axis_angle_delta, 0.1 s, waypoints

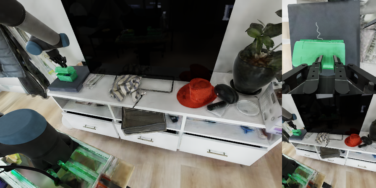R 504 509 171, 17 3 -99, 18 -98 0, 22. Camera -35 -472 692, 61 37 -70, 43 -90 -10

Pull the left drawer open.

position: -1.2 -0.2 -1.0; rotation: 0.77 -0.64 -0.01 0.1; gripper: 2.2
